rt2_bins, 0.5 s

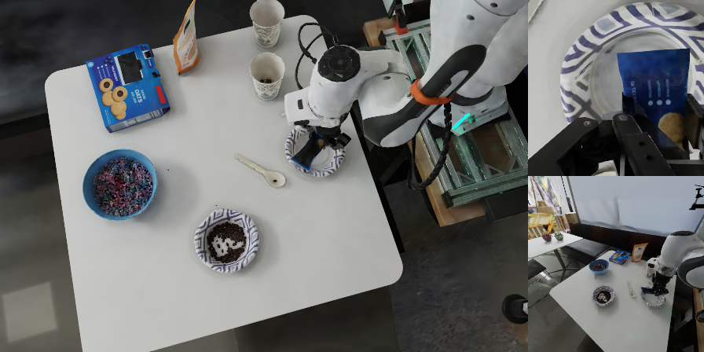R 357 29 79, 0 1 -100, -58 82 1, 37. Camera 590 391 1126, -7 -28 -96, -97 26 0

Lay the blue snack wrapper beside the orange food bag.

0 164 113 130 97 130 162 254
